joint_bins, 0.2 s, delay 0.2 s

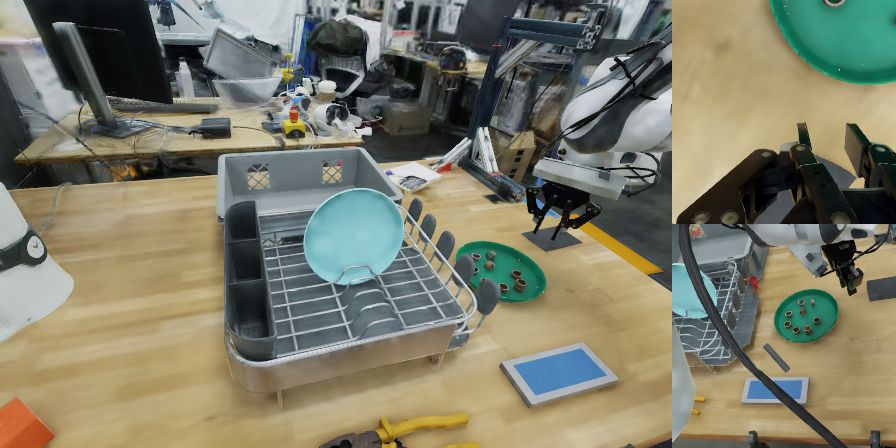R joints 1 31 -6 -118 5 148 43, 582 -53 76, -3 0 -100, 80 60 -2, 32. Camera 125 539 480, 79 -20 -58, -21 -98 5

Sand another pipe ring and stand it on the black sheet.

132 125 132 119 124 134 122 92
